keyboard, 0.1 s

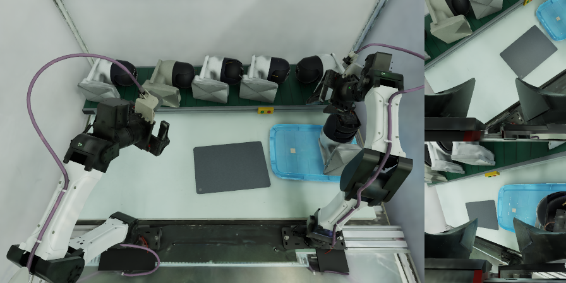R 335 705 551, -41 73 55, 86 51 -5, 75. L -185 670 425, 43 60 67, 83 4 -56, 86. Camera 951, -2 86 51, 100 2 0

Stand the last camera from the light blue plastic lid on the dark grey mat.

R> d4 s9 k2 e4
